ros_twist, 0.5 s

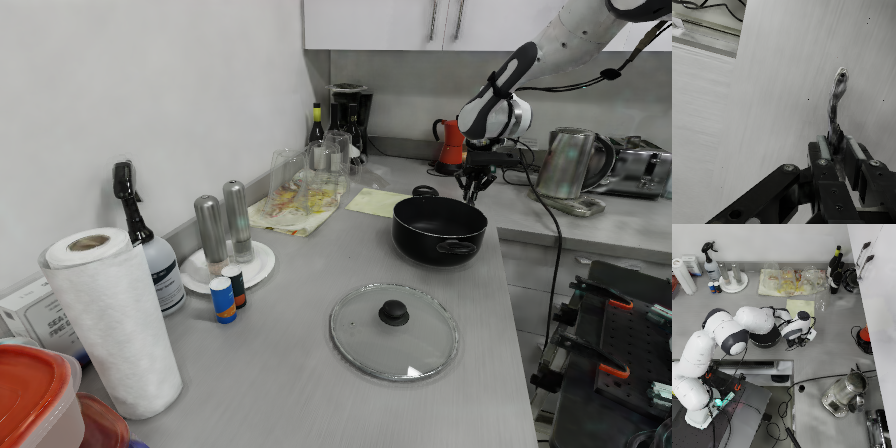R 533 -375 68, 1 0 -100, 82 57 1, 15. Camera 255 647 491, 56 -68 -47, -77 -64 1

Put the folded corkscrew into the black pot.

twist: {linear: {x: 0.003, y: 0.107, z: 0.115}, angular: {x: 0.00, y: 0.00, z: 0.02}}
gripper: {position: 0.000}
